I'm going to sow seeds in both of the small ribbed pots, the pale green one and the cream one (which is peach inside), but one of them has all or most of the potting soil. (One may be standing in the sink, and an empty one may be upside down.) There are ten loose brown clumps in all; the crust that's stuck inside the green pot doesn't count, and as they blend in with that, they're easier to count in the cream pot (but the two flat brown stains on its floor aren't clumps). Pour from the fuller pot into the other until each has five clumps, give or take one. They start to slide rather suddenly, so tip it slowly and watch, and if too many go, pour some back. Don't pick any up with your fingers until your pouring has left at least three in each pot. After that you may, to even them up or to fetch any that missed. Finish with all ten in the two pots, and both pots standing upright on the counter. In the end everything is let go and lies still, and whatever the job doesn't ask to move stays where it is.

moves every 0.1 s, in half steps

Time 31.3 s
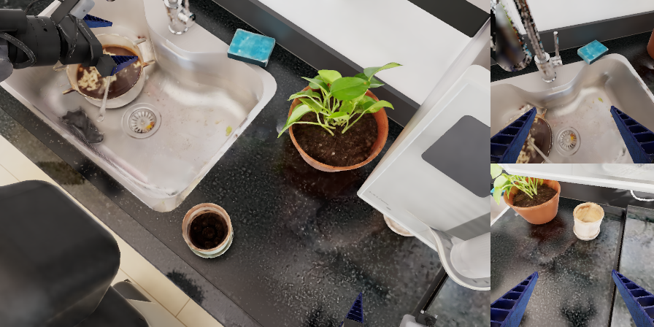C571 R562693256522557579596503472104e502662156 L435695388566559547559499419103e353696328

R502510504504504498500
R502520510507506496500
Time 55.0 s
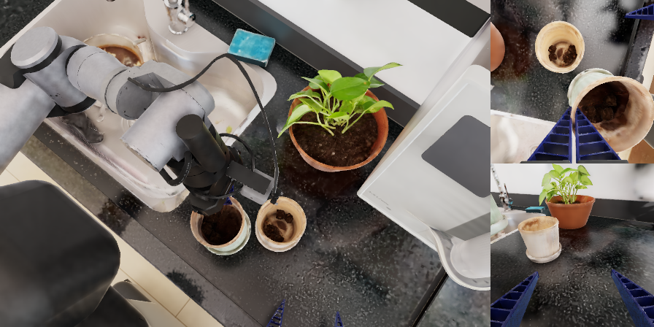C571 R531718256521519596598499479102e509641160 L492699300527595485460497409006e424651342

L470592505502494521495e501516499
L477596503502496516495e496520502
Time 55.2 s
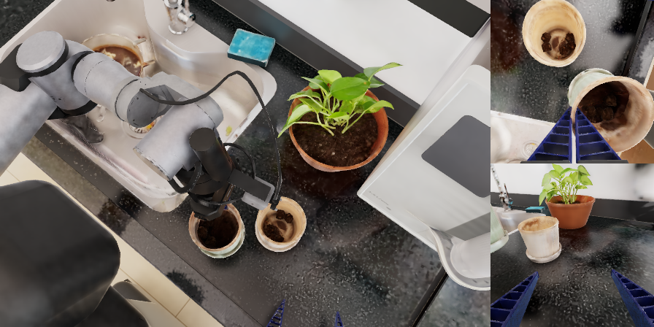C571 R531718256521519596598499479102e509641160 L490708300521597485462495408006e424653342

L483584506502498513495
L485572505500500508495
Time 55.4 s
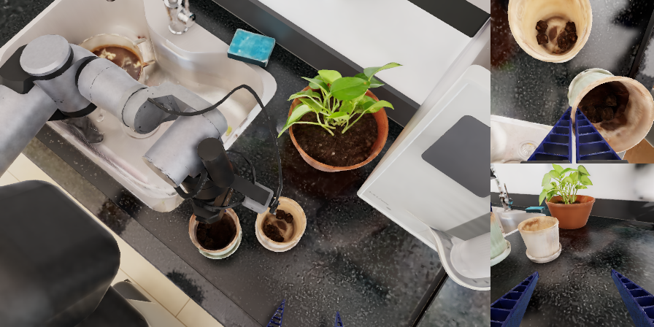C571 R531718256521519596598499479102e509641160 L489714300519597486462494408006e424655342

L489550503
L490536502
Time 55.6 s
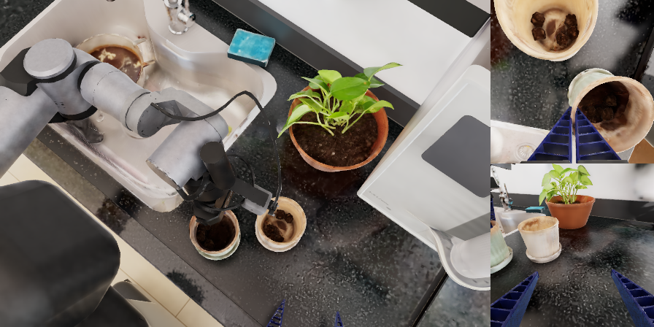C571 R531718256521519596598499479102e509641160 L489720300518597486463493407006e423658342

L493520502
L492514500
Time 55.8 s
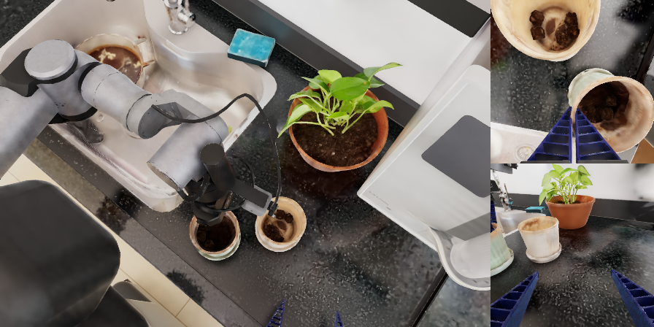C571 R531718256521519596598499479102e509641160 L489721300518597485463493407006e423659342

L493508502
L493506502
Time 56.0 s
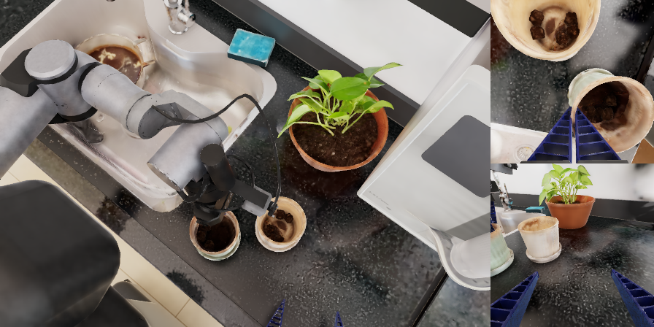C571 R531718256521519596598499479102e509641160 L488721300518597486462493408006e423659342

L493506502
L493506502
L496504502
L496504502
L496504502
L499502501
L499502501
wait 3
L499502501501500501537
L499502501501500501537
